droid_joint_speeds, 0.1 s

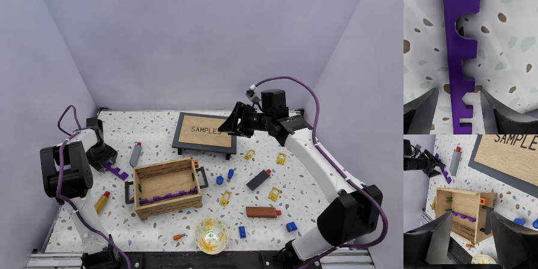R joints 17 91 86 -31 -29 31, 383 -83 282, 53 68 -51, 25 -70 -67, 52. L joints 14 119 83 -42 -12 -40, 394 421 17, 15 25 -96, 83 -55 -1, 54. Camera -110 21 871, 62 -2 -78, -2 -100 2

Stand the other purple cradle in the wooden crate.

[0.00, 0.00, 0.00, 0.00, 0.00, 0.00, 0.40, 0.00, 0.04, 0.06, -0.03, 0.00, -0.01, 0.37]
